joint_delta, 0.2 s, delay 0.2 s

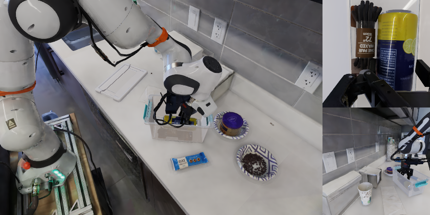R joints 8 21 -20 -121 20 130 4, 525 -72 47, -14 18 -97, 51 86 9, 63. Camera 213 -518 758, 29 59 -75, 90 -44 0

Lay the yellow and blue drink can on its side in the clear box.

R503481495503487480513501
